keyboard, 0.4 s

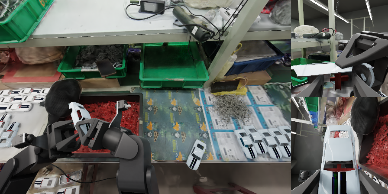R -187 343 109, -90 20 38, 27 95 15, 51. L -202 344 111, 84 -33 43, 46 2 -89, 40. Camera 634, -3 85 52, 100 4 0

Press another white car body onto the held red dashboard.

R> x13 L> a2 r1 s5 z2
